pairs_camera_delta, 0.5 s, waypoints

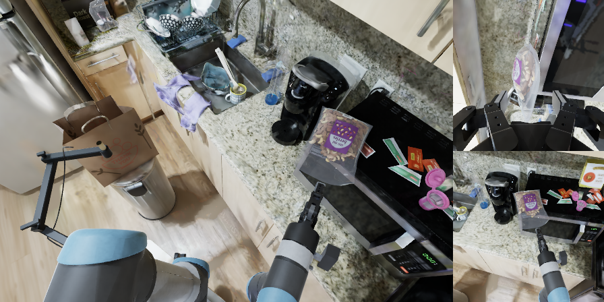R 236 113 627, 49 -70 52, 10 64 76, 60. Camera 917, 0 -51 -86

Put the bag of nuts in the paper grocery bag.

position x=-18 y=-1 z=+17 rotation rx=+9.8 ry=-3.4 rz=+5.1 grip=+1
